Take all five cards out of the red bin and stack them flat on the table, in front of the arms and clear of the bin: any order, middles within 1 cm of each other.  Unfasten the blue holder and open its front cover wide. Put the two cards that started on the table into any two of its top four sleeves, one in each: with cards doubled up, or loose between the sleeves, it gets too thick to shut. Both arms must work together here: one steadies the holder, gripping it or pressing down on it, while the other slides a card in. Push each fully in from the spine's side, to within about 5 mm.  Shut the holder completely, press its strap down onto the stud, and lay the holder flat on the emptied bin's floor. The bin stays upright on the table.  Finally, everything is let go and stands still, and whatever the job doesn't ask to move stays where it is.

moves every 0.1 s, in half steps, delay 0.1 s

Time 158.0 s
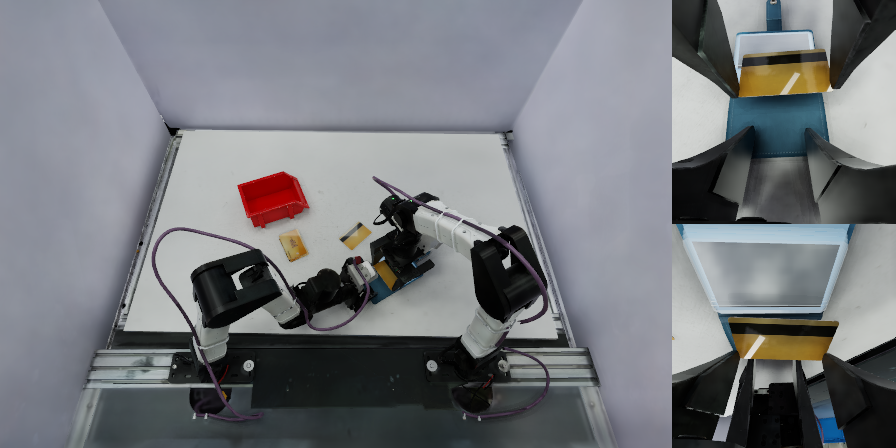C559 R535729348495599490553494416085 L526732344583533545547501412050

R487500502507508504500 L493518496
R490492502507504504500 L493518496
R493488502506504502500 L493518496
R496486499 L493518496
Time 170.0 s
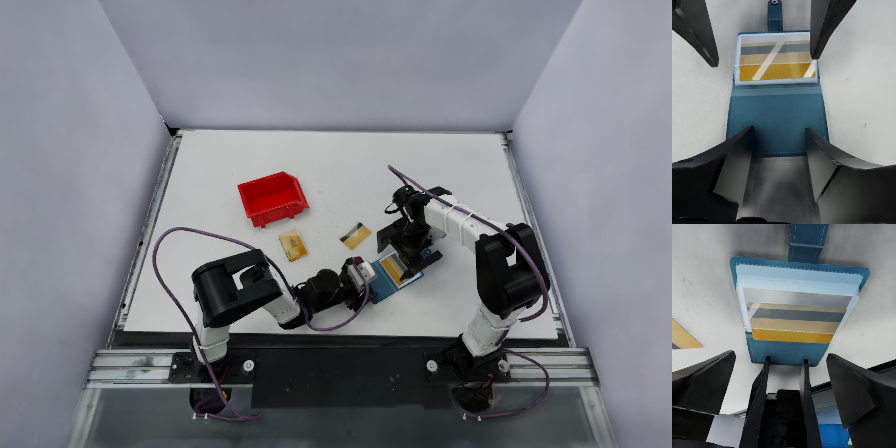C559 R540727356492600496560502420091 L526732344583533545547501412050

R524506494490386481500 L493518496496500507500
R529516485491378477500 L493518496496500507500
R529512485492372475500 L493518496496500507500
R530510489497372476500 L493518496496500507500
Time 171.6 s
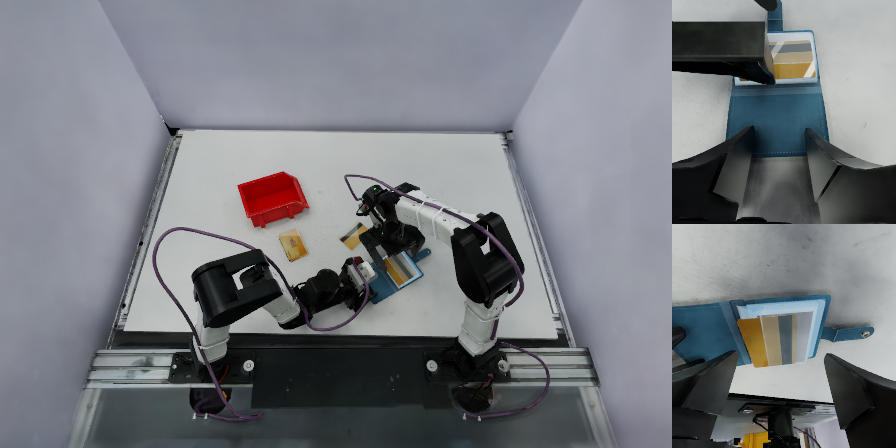C559 R543729358510599505586488549088 L526732344583533545547501412050

R509508492500492494500 L493518496496500505500
R509508492500492494500 L493518496496500507500
R509506492500494494500 L493518496496500507500
R504502495 L493518496496500507500
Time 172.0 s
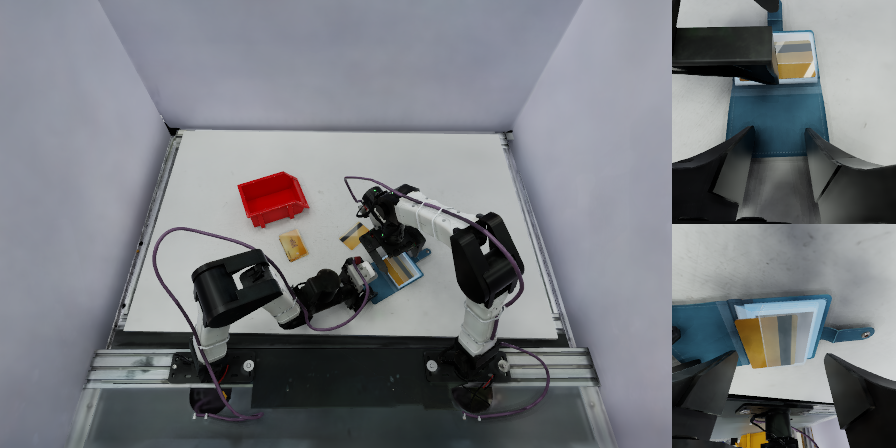C559 R544730358512599505585487551088 L526732344583533545547501412050

L493518496496500507500
L493518496495500506500
L493518496496500507500
L493518496496500507500
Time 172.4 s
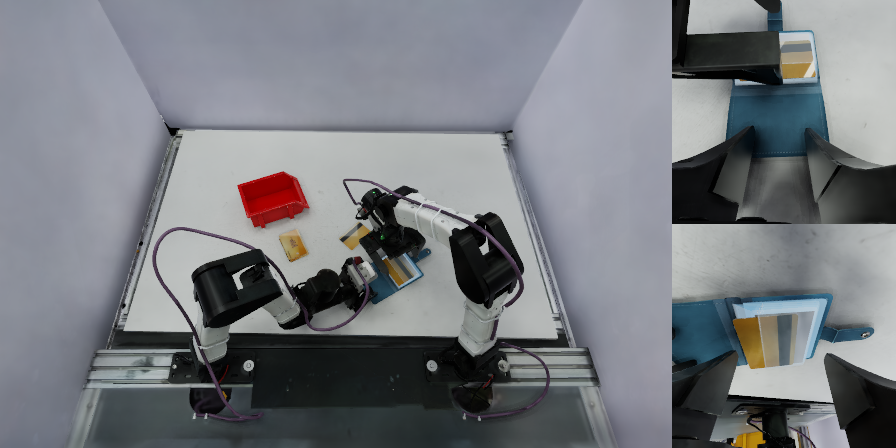C559 R545731357513599505584486552088 L526732344583533545547501412050

L493518496496500507500
R498506499 L493518496496500507500
R498512499 L493518496496500507500
R498518499 L493518496496500507500
R497522500 L493518496495500506500
R496516502 L493518496496500507500
R496512502 L493518496498500506500
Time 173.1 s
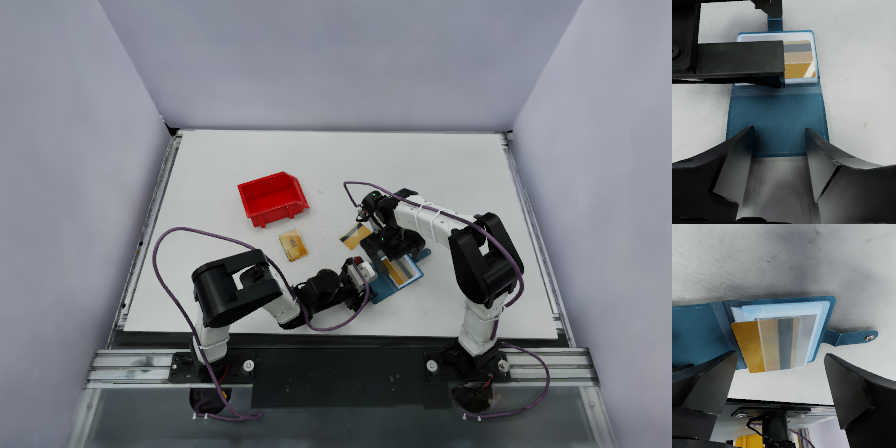C559 R545733357513599506584486552088 L526732344583533545547501412050

R496510502 L493518496496500507500
R497508500 L493518496496500507500
R498508499 L493518496496500507500
R498508499 L493518496496500505500
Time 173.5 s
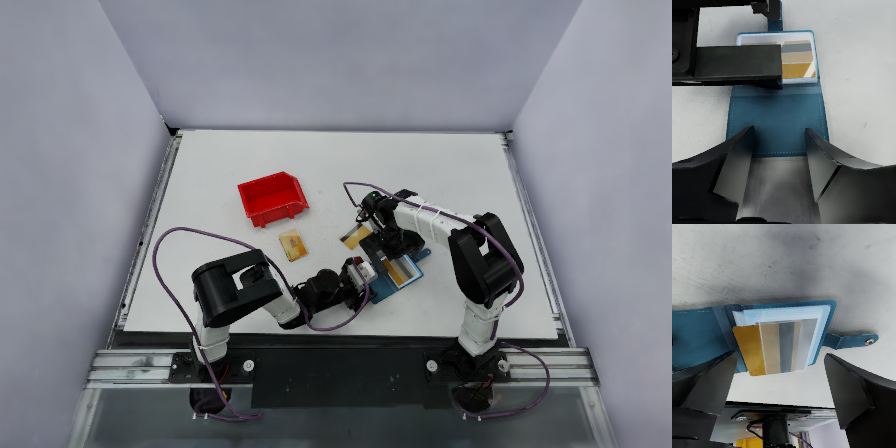C559 R544733357512599507584486552088 L526732344583533545547501412050

R503508500496500499468 L493518496496500507500
R504508501496500499468 L493518496496500507500
R507506504496500499478 L493518496496500507500
R512506505 L493518496496500507500
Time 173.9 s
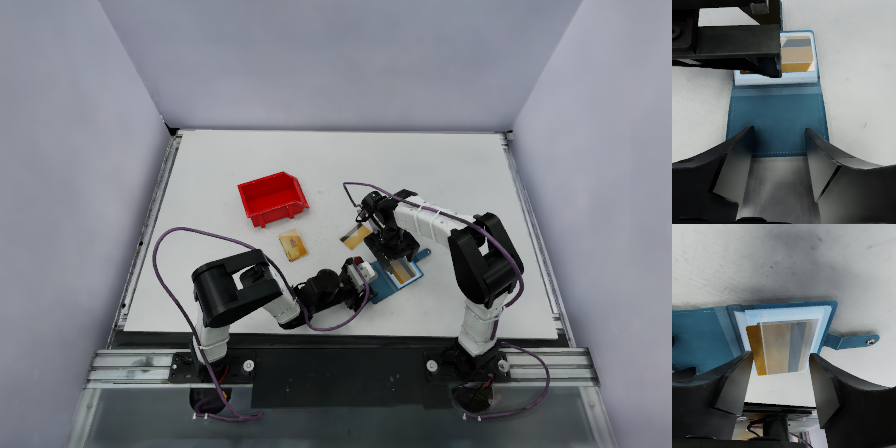C559 R544733357512599506584486552057 L526732344583533545547501412050

R513506506 L493518496495500506500
R513506506 L493518496496500507500
R513506506 L493518496496500507500
R512504505 L493518496495500506500
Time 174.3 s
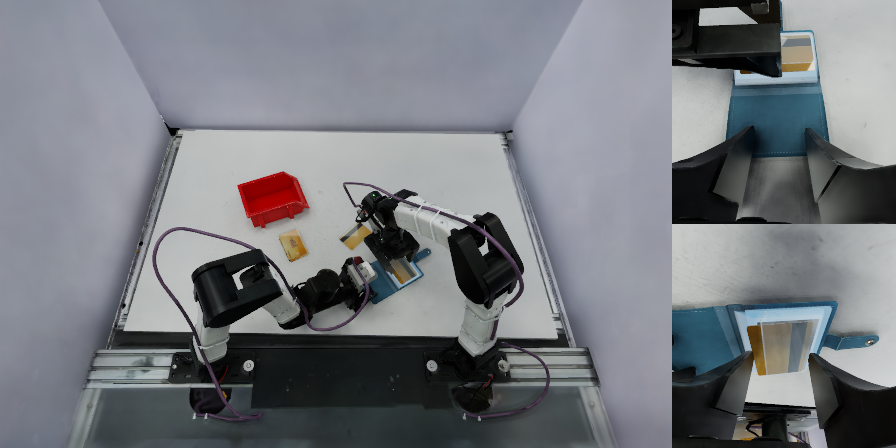C559 R544733357512599506584487553057 L526732344583533545547501412050

R512506505 L493518496496500507500
R510506503 L493518496496500507500
R510506503 L493518496496500507500
R509504505 L493518496495500506500
R507502504 L493518496495500506500
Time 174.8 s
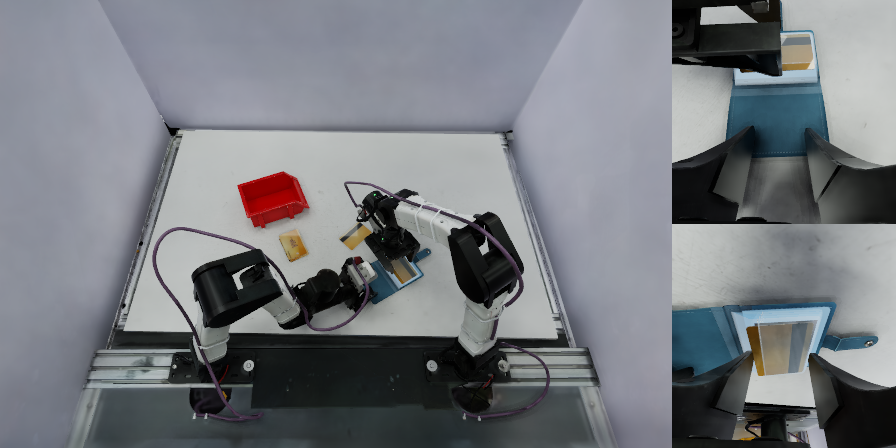C559 R545733358512599505584487553057 L526732344583533545547501412050

R505500504 L493518496496500507500
R503498505 L493518496496500507500
R502498507 L493518496496500507500
R500496506 L493518496496500507500
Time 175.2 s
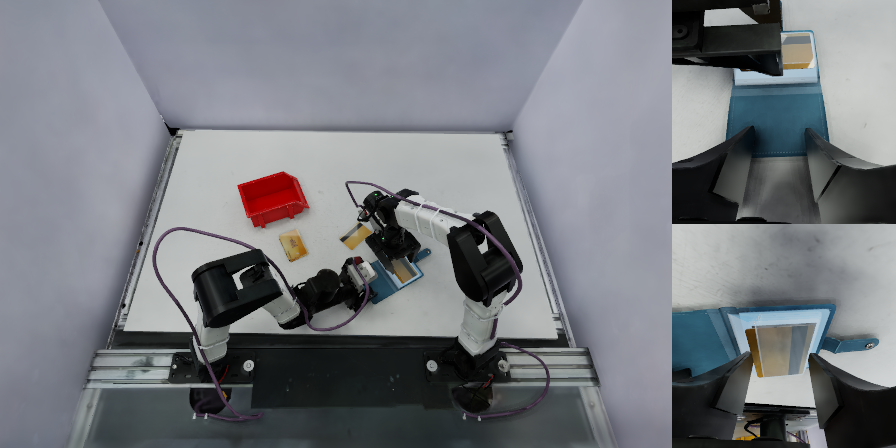C559 R545734358512599504584488553057 L526732344583533545547501412050

R500498506 L493518496496500507500
R500496506 L493518496496500507500
R500496506 L493518496496500507500
R500496506 L493518496496500507500
R500496506 L493518496496500507500
R500496506 L493518496496500507500
R500496506 L493518496496500507500
R502496504 L493518496496500507500
R502498504 L493518496496500507500
R502498504 L493518496495500506500
R502498504 L493518496496500507500
R503498503 L493518496496500507500
R503498503 L493518496496500507500
R503496503503502500513 L493518496495500506500
R503496503503502500513 L493518496495500506500
R500498500503500500509 L493518496496500507500
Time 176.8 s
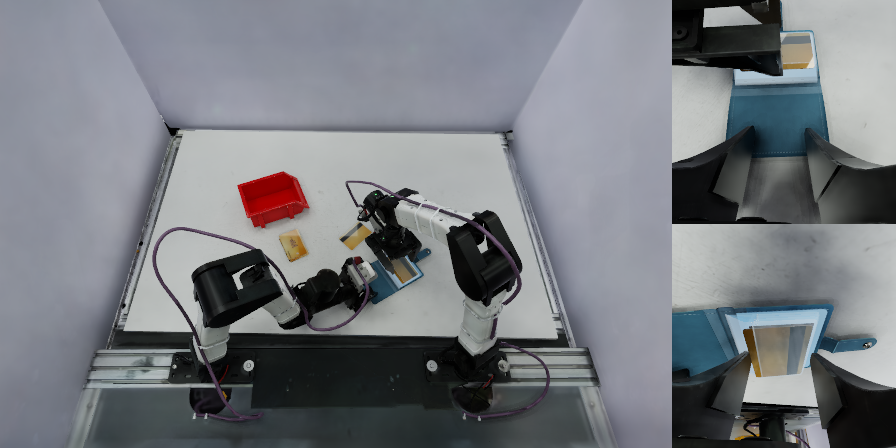C559 R546734358513599505584487553065 L526732344583533545547501412050

R491500495 L493518496496500507500
R491488495 L493518496496500507500
R491476495 L493518496496500507500
R494464495 L493518496495500506500
R494452498 L493518496495500506500
R499458502496536505475 L493518496496500507500
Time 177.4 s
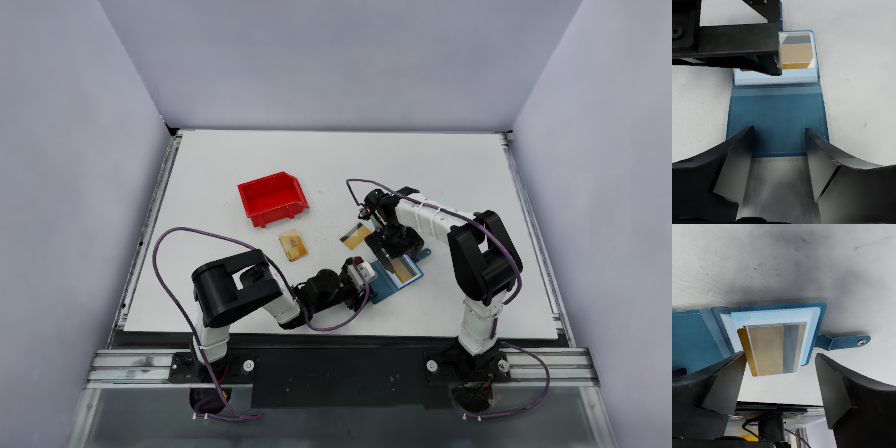C559 R546733359514599505584486553070 L526732344583533545547501412050

R506466500492570506475 L493518496496500507500
R511482493484600510483 L493518496496500507500
R513502479476616513500 L493518496496500507500
R503516466470622517500 L493518496496500507500
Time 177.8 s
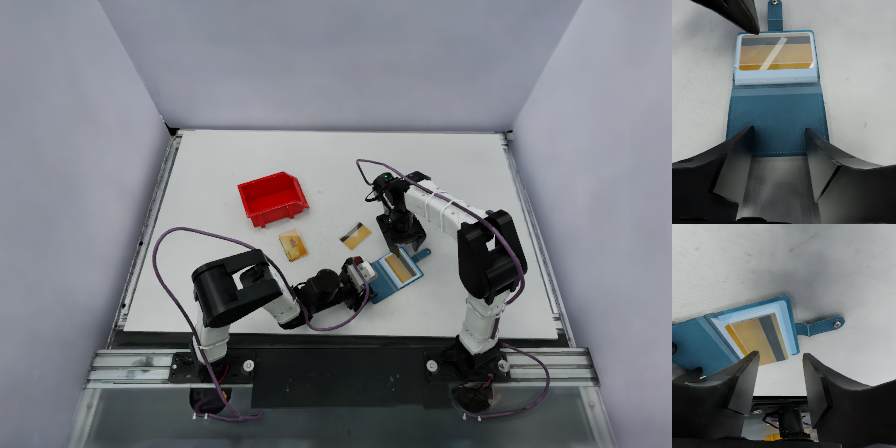C559 R550725365514599506595485526045 L526732344583533545547501412050

R493518462471624522500 L493518496496500507500
R487516466475626526500 L493518496495500506500
R483514470478628529500 L493518496496500507500
R482516466480628530500 L493518496496500507500
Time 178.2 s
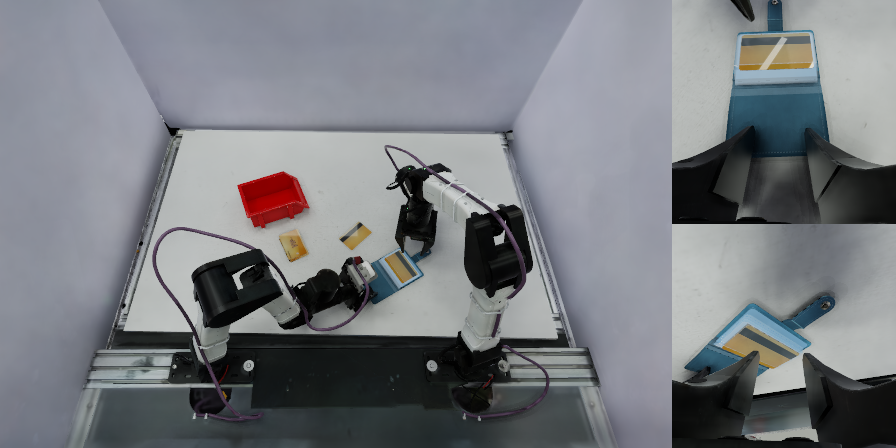C559 R555727365507600495595491471045 L526732344583533545547501412050

R478514468483628533500 L493518496496500507500
R470504477491604529500 L493518496495500506500
R466500487496580526500 L493518496495500506500
R465502491497548521500 L493518496496500507500
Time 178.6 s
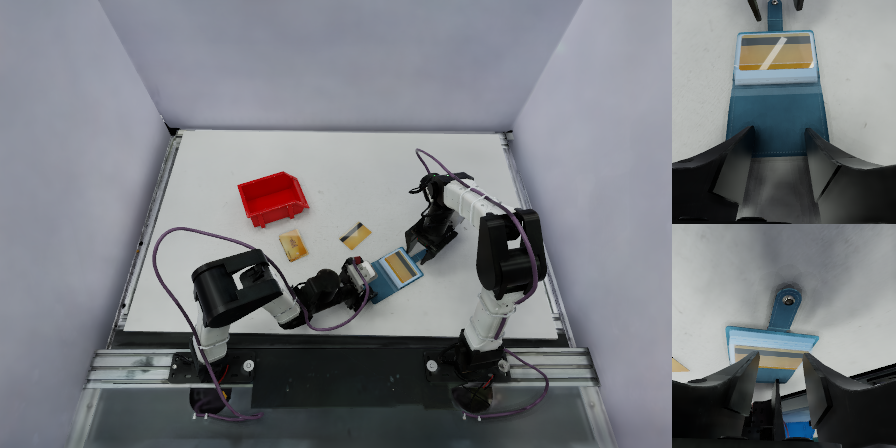C559 R558730362496599490566495425045 L526732344583533545547501412050

R465506489494530519500 L493518496496500507500
R469506484493518518500 L493518496496500507500
R470504483491512516500 L493518496496500507500
R473504477491508516500 L493518496496500507500
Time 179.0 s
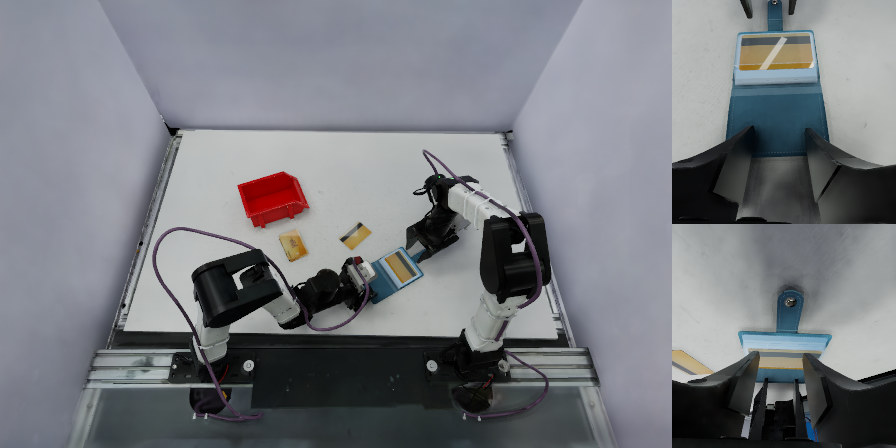C559 R557730364492599493556499417045 L526732344583533545547501412050

R474504475490506515500 L493518496496500507500
R474504475490506515500 L493518496496500507500
R475502476490506515500 L493518496496500507500
R477500478491506513500 L493518496495500506500
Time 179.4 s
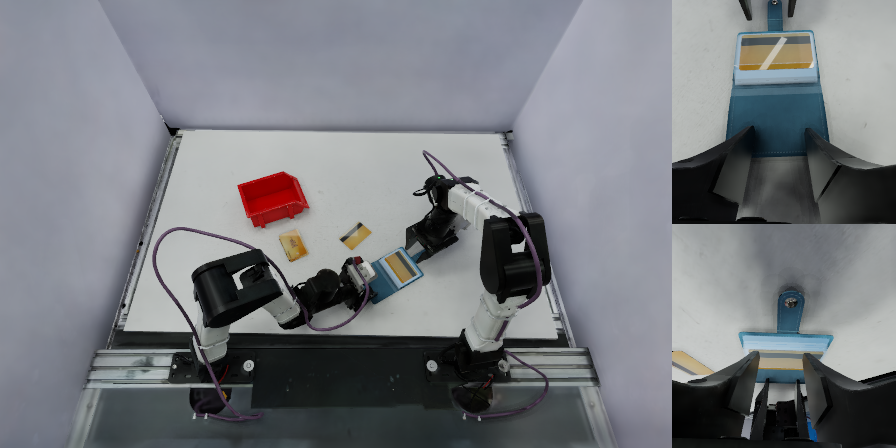C559 R556731364490599492555499416045 L526732344583533545547501412050

R482498484494504510500 L493518496496500507500
R487496491498502506500 L493518496496500507500
R493496496 L493518496496500507500
R498496499 L493518496496500507500
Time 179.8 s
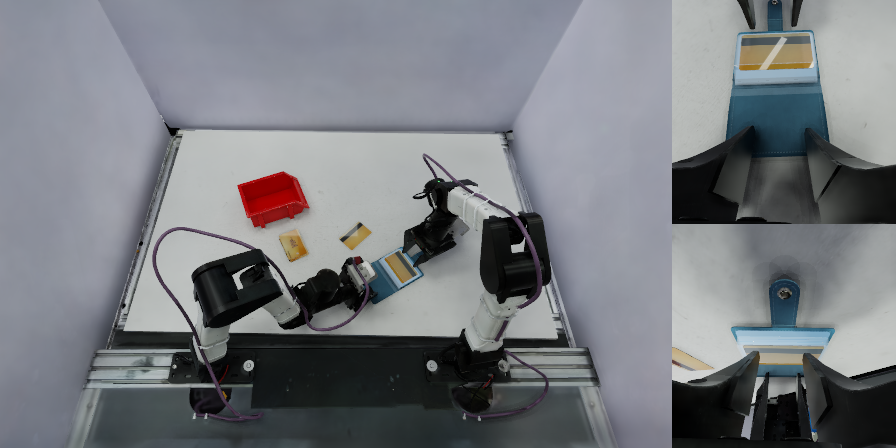C559 R554731361486598489552499415045 L526732344583533545547501412050

L493518496496500507500
L493518496495500506500
L493518496495500506500
L493518496496500507500
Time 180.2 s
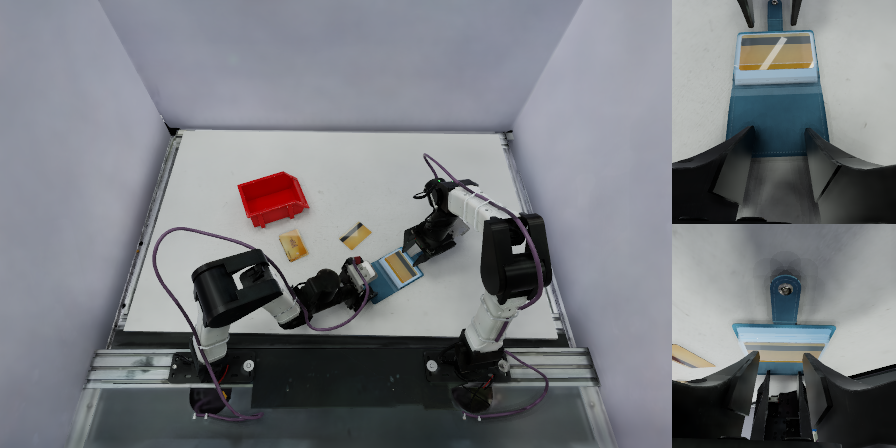C559 R554731361485598490552499415045 L526732344583533545547501412050

L493518496496500507500
R500506494 L493518496496500507500
R496510489 L493518496496500507500
R495516490 L493518496496500507500
R493520496 L493518496495500506500
R493520502 L493518496496500507500
R493520502 L493518496496500507500
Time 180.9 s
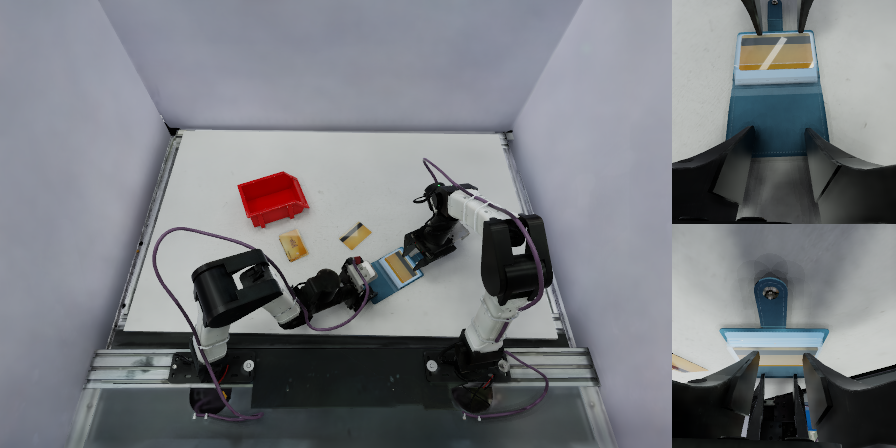C559 R554733359485598489552498415045 L526732344583533545547501412050

R495514503 L493518496496500507500
R495512503 L493518496496500507500
R496512502 L493518496496500507500
R496512502 L493518496496500507500
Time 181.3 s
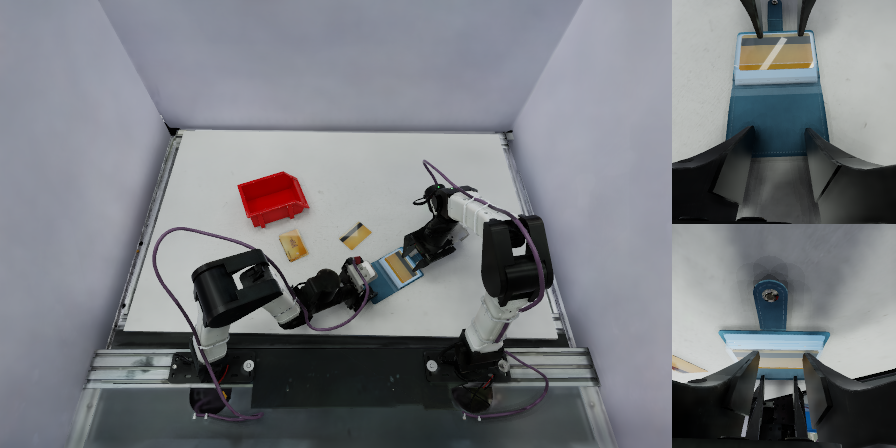C559 R554733359485598490552499415045 L526732344583533545547501412050

R494512500 L493518496496500507500
R496512499 L493518496495500506500
R496512499 L493518496495500506500
R496512499 L493518496496500507500
R496512499 L493518496496500507500
R496512499 L493518496496500507500
R487512494 L493518496496500507500
R479512487 L493518496496500507500
R472512484 L493518496496500507500
R469512481 L493518496496500507500
R470512483 L493518496496500507500
R470512483 L493518496496500507500
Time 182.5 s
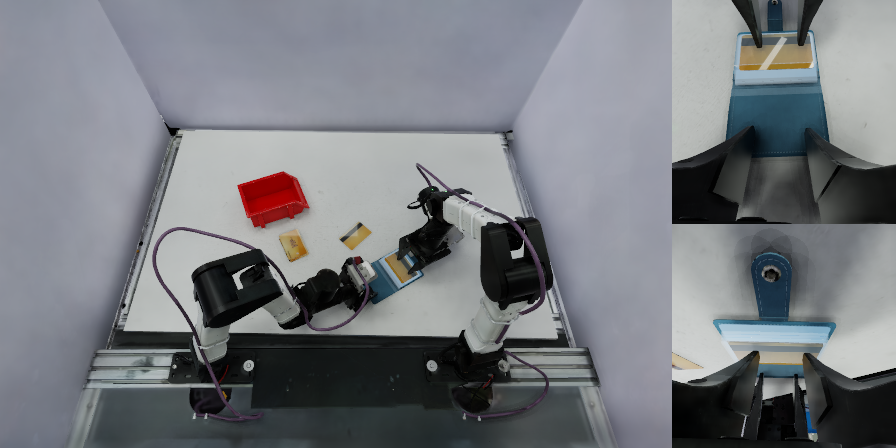C559 R550733357485598490553500415045 L526732344583533545547501412050

R472512481 L493518496496500507500
R472512481 L493518496496500507500
R480512486 L493518496496500507500
R488512492 L493518496495500506500
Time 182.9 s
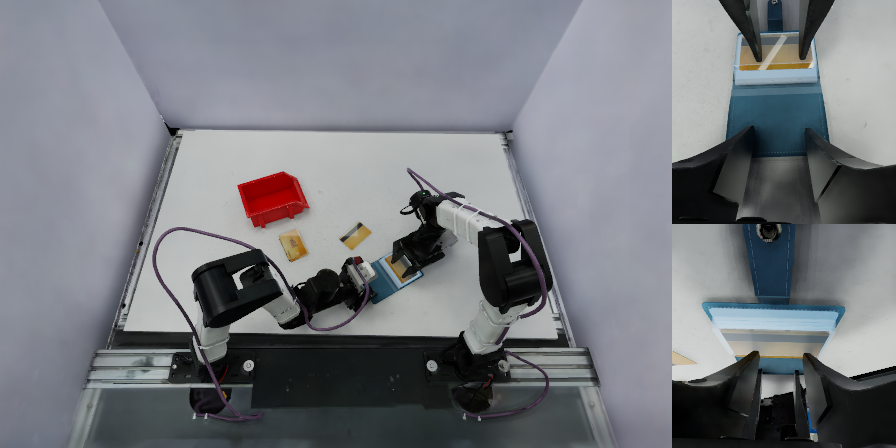C559 R546733354485598490553500415045 L526732344583533545547501412050

R497512497 L493518496496500507500
R498512499 L493518496496500507500
R498496499 L493518496496500507500
R498482499 L493518496496500507500
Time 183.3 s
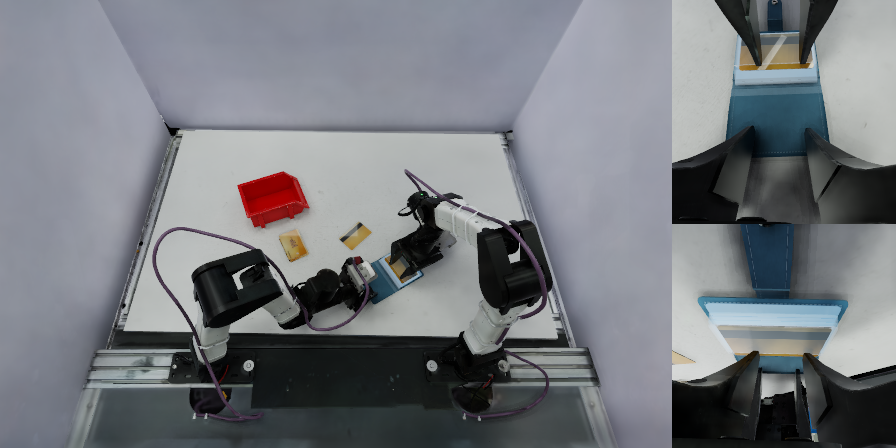C559 R545733354484598490552500415045 L526732344583533545547501412050

R498466499 L493518496495500506500
R499452502 L493518496496500507500
R499454504 L493518496496500507500
R498462509 L493518496496500507500
R518482518 L493518496495500506500
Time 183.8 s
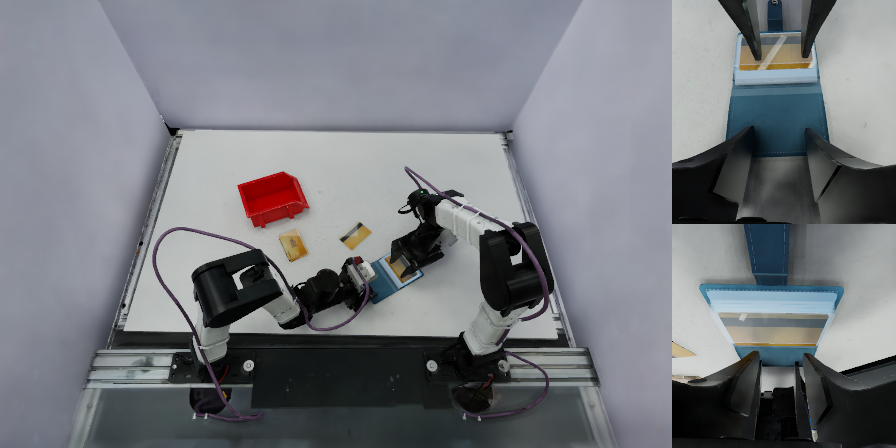C559 R545730353485598489552499415045 L526732344583533545547501412050

R537494531 L493518496495500506500
R553502545 L493518496496500507500
R565510553 L493518496496500507500
R548512536 L493518496496500507500
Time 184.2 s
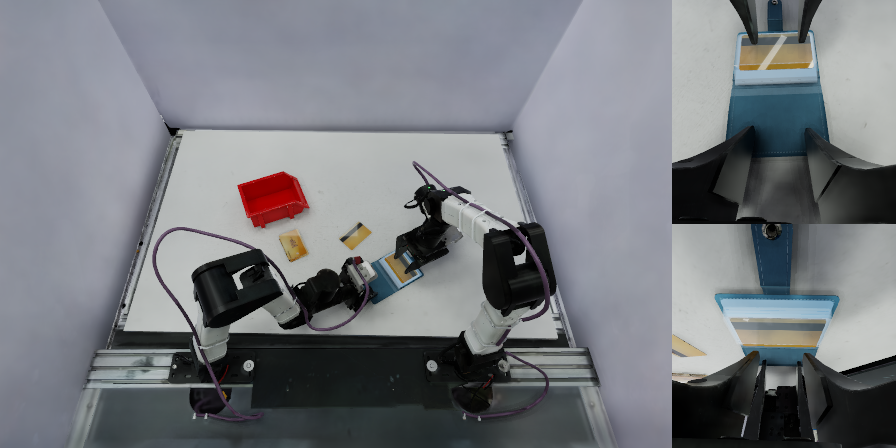C559 R549729357484598491550500414045 L526732344583533545547501412050

R527508521497494497500 L493518496496500507500
R511500512498492499500 L493518496495500506500
R505496512500494500500 L493518496496500507500
R505498510498494499500 L493518496496500507500
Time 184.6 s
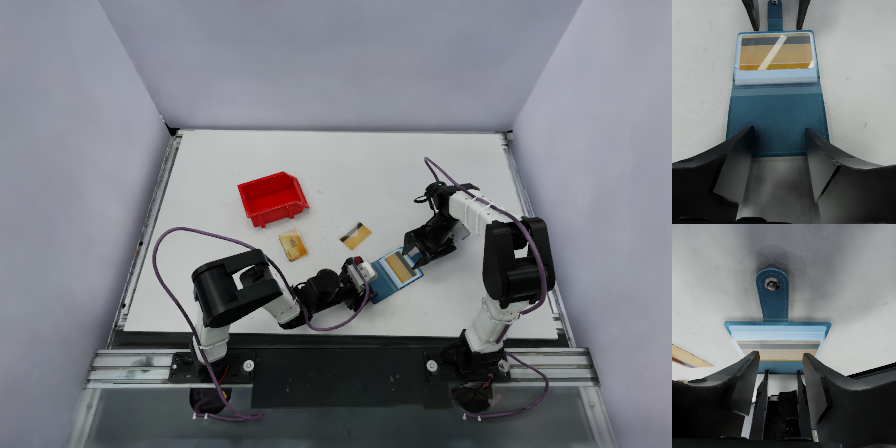C559 R554731359484598490550500413045 L526732344583533545547501412050

R506498508 L493518496496500507500
R505500507 L493518496496500507500
R504500501 L493518496496500507500
R504500498 L493518496496500507500
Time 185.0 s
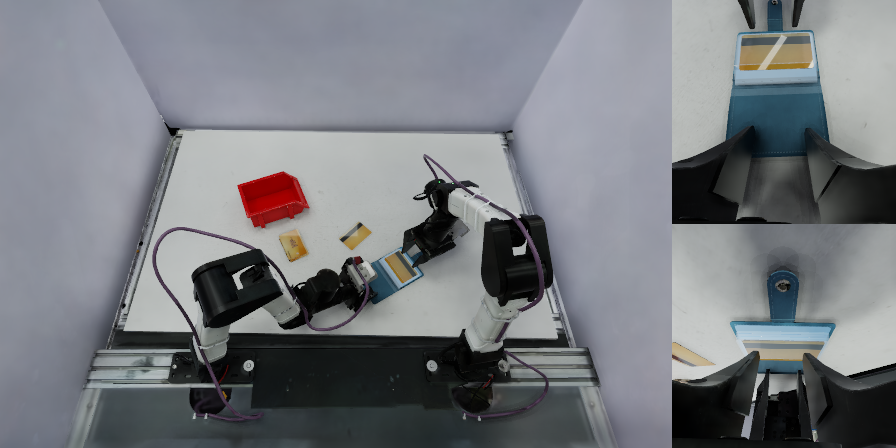C559 R554730361484598490552500415045 L526732344583533545547501412050

L493518496496500507500
L493518496496500507500
L493518496496500507500
L493518496496500507500
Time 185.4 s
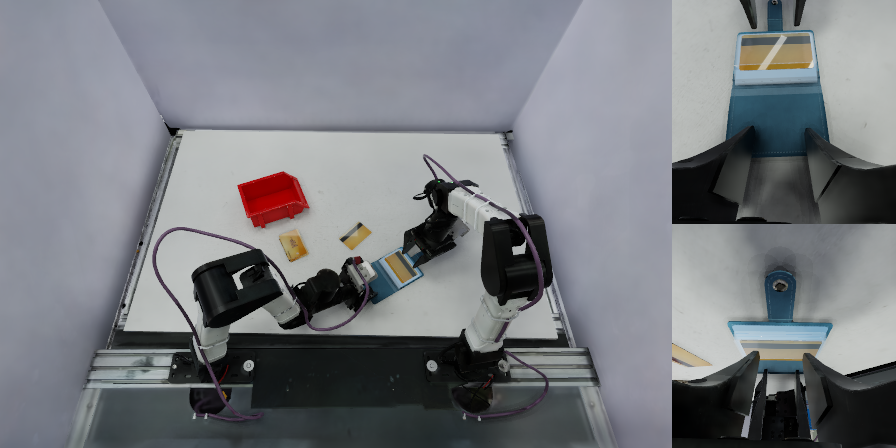C559 R554731360485598489553498415045 L526732344583533545547501412050

R500508500 L493518496496500507500
R502514501 L493518496496500507500
R502520501 L493518496496500507500
R500524503 L493518496496500507500
R501526498 L493518496496500507500
R504526493 L493518496495500506500
R503522490 L493518496496500507500
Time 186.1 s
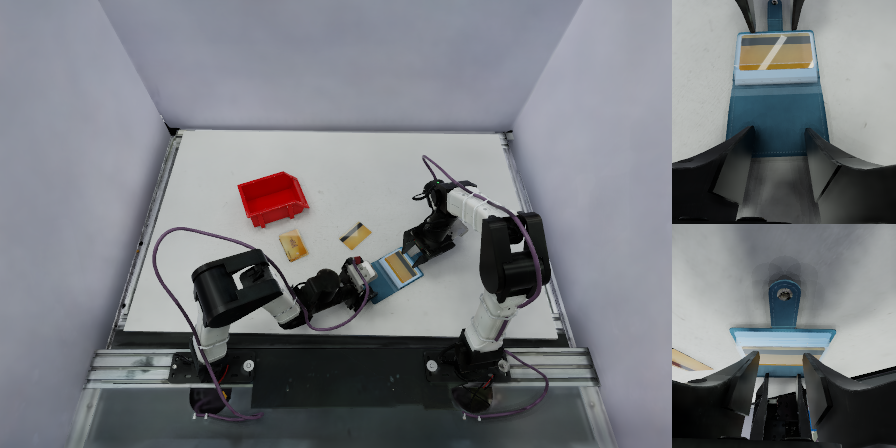C559 R554732361485598489553499415045 L526732344583533545547501412050

R503518490 L493518496496500507500
R502512494 L493518496496500507500
R502512494 L493518496496500507500
R502512494 L493518496496500507500
R502512494 L493518496495500506500
R502512494 L493518496496500507500
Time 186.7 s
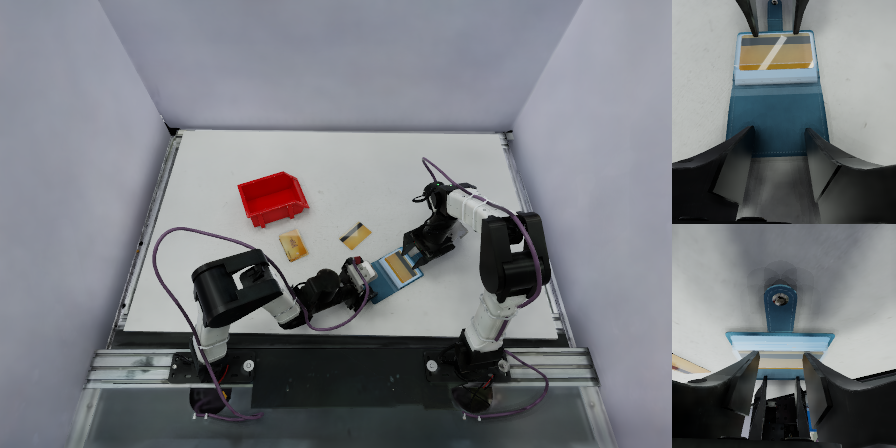C559 R554733360484598489553499415045 L526732344583533545547501412050

R504512493 L493518496496500507500
R503512490 L493518496496500507500
R502510491 L493518496496500507500
R495510485 L493518496496500507500
R486510480 L493518496496500507500
R478510476 L493518496496500507500
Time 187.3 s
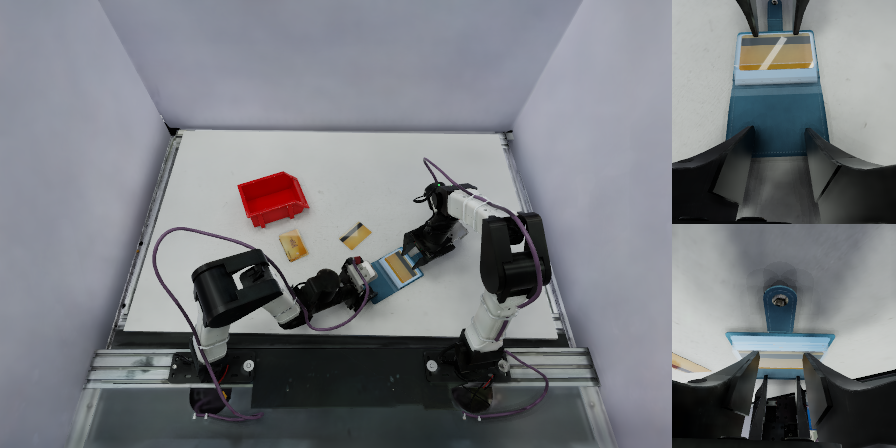C559 R554733360484598489552500415045 L526732344583533545547501412050

R471510473 L493518496496500507500
R465512470 L493518496496500507500
R463512469 L493518496495500506500
R464512472 L493518496495500506500
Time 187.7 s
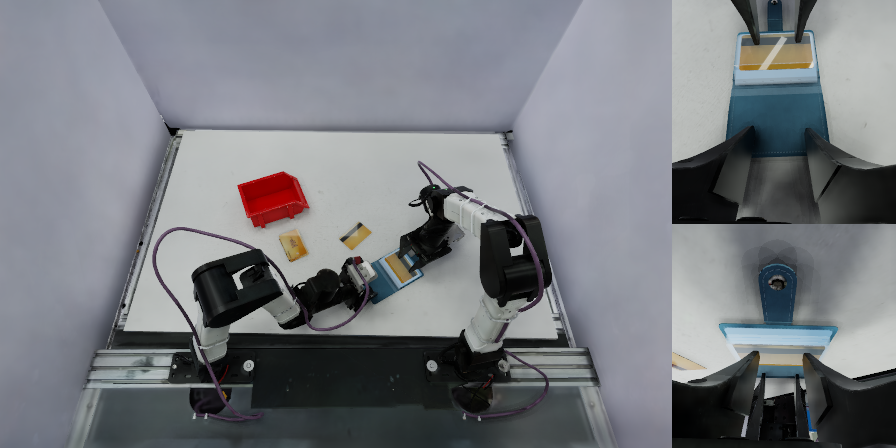C559 R551733358484598489553499415045 L526732344583533545547501412050

R464512472 L493518496496500507500
R471510478 L493518496496500507500
R482510482 L493518496496500507500
R490512487 L493518496496500507500
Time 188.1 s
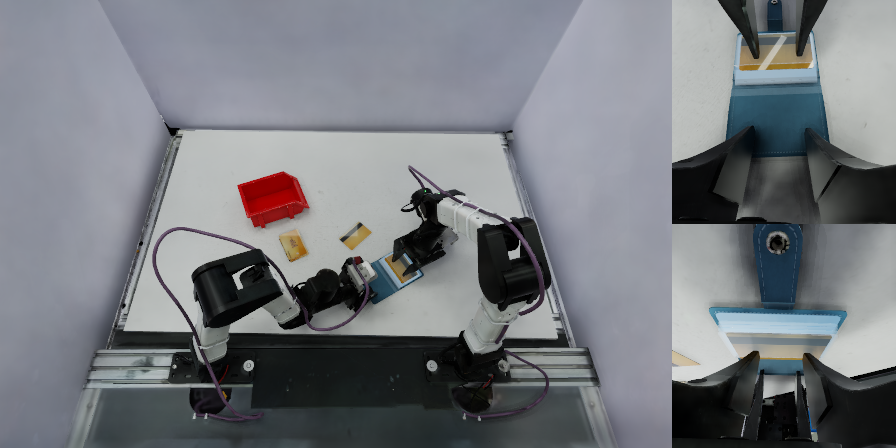C559 R547733356484598489553499415045 L526732344583533545547501412050

R492512488 L493518496496498507500
R493496486 L493518496496500507500
R493480486 L493518496496500507500
R493466489 L493518496496500507500
R492452491 L493518496496500507500
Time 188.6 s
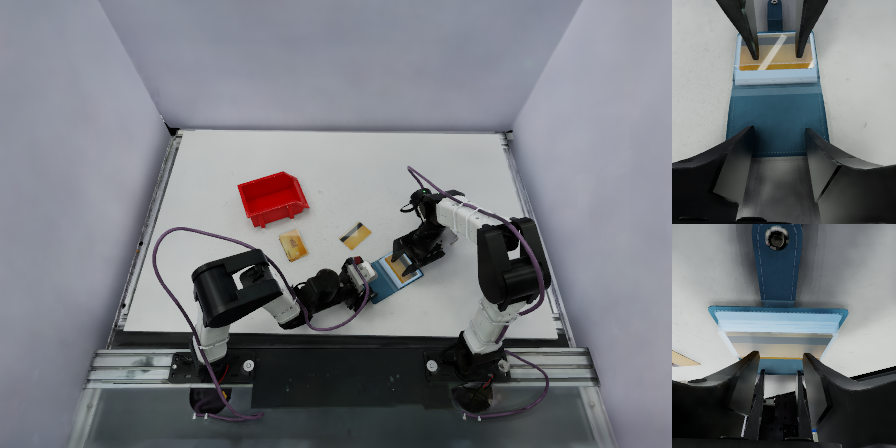C559 R546733356484598489553499415045 L526732344583533545547501412050

R492454494 L493518496496500507500
R492456501 L493518496496498507500
R511472515504502501500 L493518496496500505500
R531484529504504501500 L493518496496500507500
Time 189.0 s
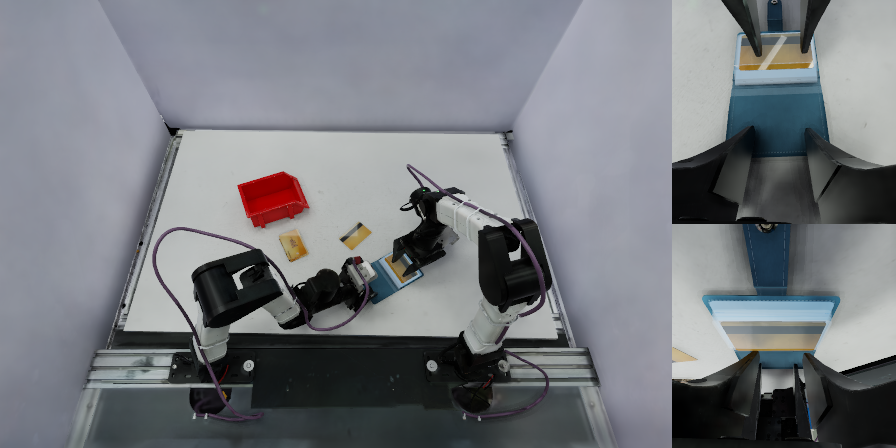C559 R547731354485598487553497415045 L526732344583533545547501412050

R549492541506504502500 L493518496496500507500
R559500548 L493518496496498507500
R541502532 L493518496496498507500
R517498520 L493518496496500507500
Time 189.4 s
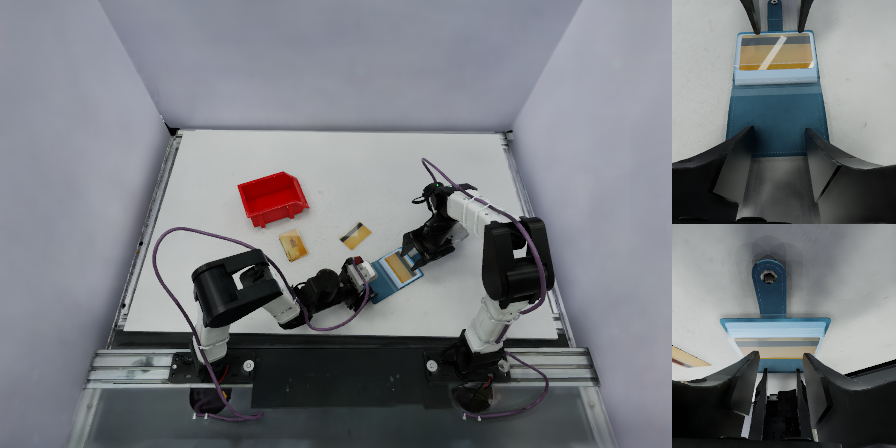C559 R554731359484598489549498413045 L526732344583533545547501412050

R498492512503494500500 L493518496496500507500
R494488510504496501500 L493518496496500507500
R494488510 L493518496496498507500
R494490508 L493518496496500507500
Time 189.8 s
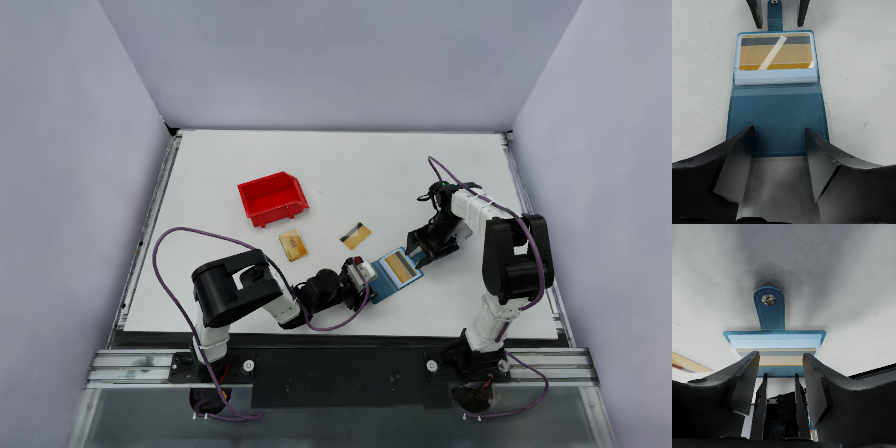C559 R556732360485598489550498413045 L526732344583533545547501412050

R494490508 L493518496496498507500
R495494503 L493518496496498507500
R496496499 L493518496496500507500
R498498496 L493518496496500507500
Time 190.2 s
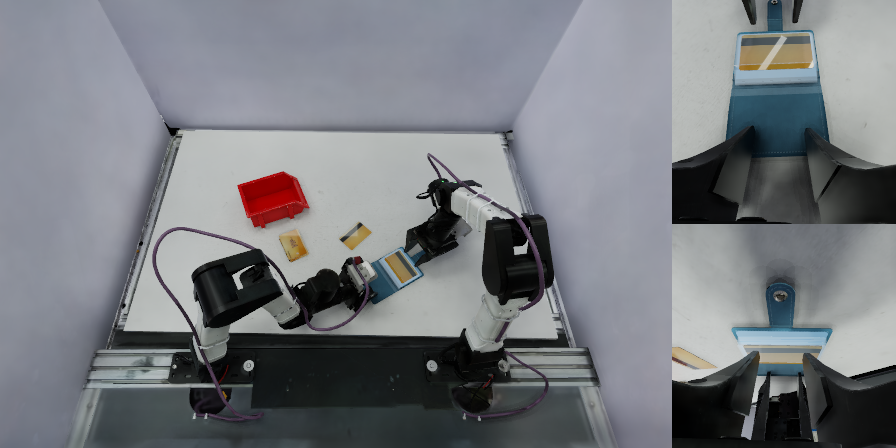C559 R555731362484598491551500414045 L526732344583533545547501412050

R498500496 L493518496495500506500
L493518496496498507500
L493518496496500507500
L493518496496500507500
R494504498 L493518496496500507500
R490508494 L493518496496498507500
R490516494 L493518496496498507500
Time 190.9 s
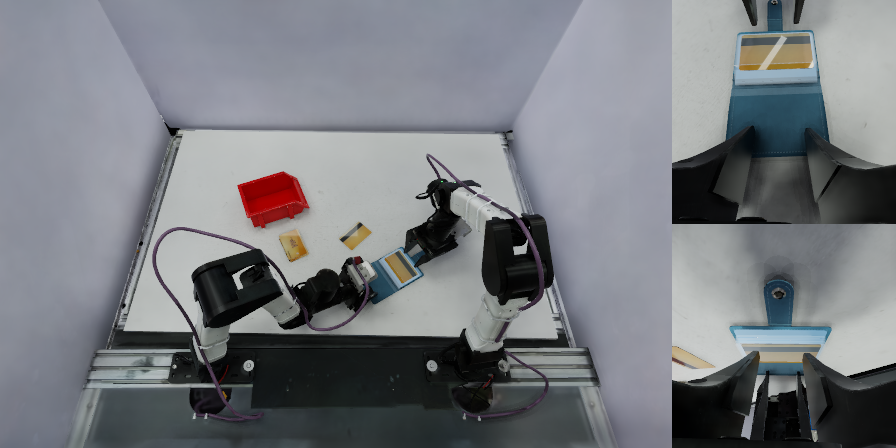C559 R555731361485598490551499414045 L526732344583533545547501412050

R491524495 L493518496496500507500
R497528495 L493518496495500506500
R499532489 L493518496496500507500
R501528490 L493518496496500507500
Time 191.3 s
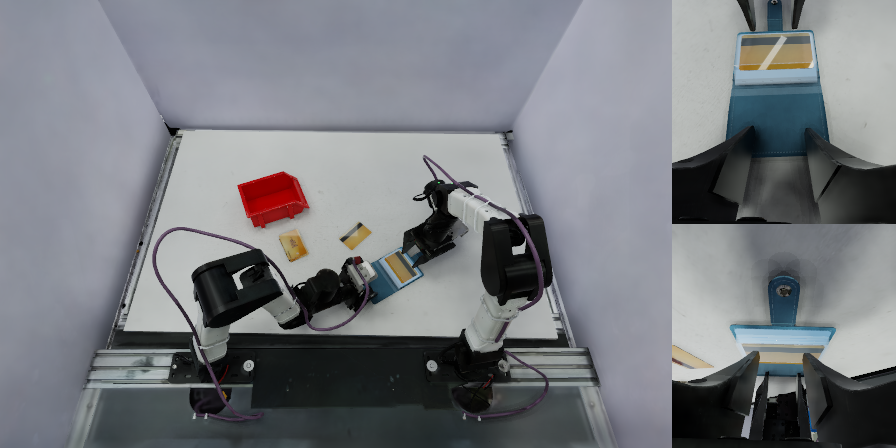C559 R554732361485598490553500415045 L526732344583533545547501412050

R499522492 L493518496496500507500
R500516494 L493518496496498507500
R500516494 L493518496496498507500
R501516493 L493518496496500507500
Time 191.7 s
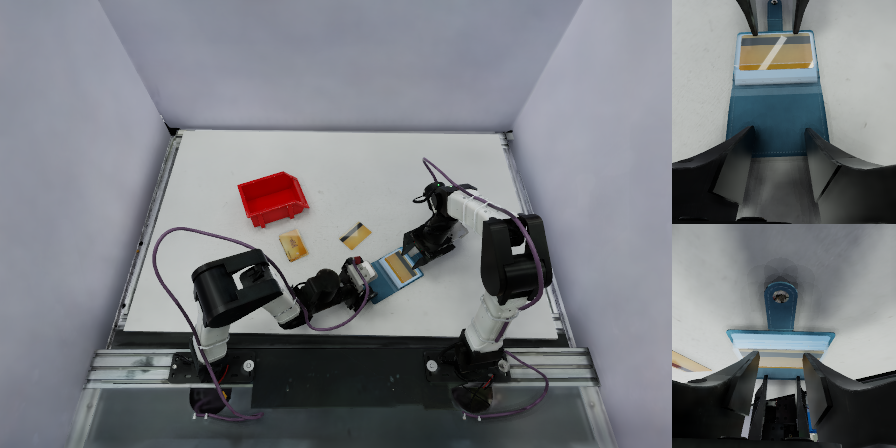C559 R554733360485598491552500415045 L526732344583533545547501412050

R501514493 L493518496496500507500
R501512493 L493518496496498507500
R501512493 L493518496496498507500
R502512491 L493518496496500507500
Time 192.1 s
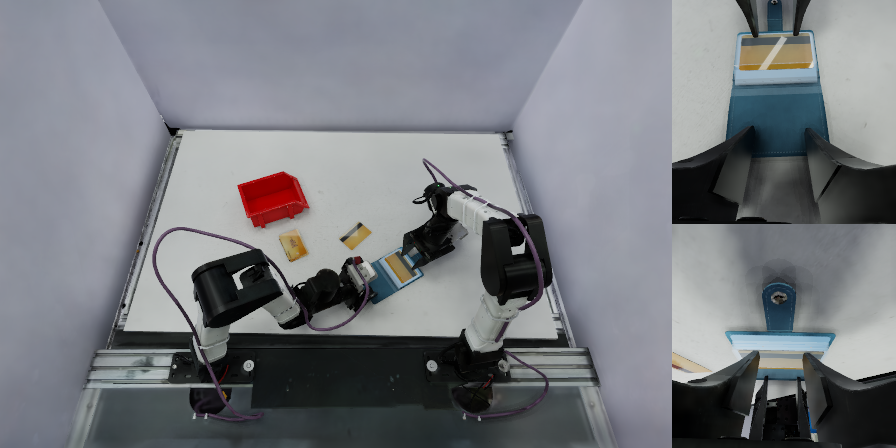C559 R554733360484598490551500414045 L526732344583533545547501412050

R502510491 L493518496496500507500
R493510486 L493518496496500507500
R484512481 L493518496496500507500
R477512475 L493518496496498507500
R471512473 L493518496496500507500
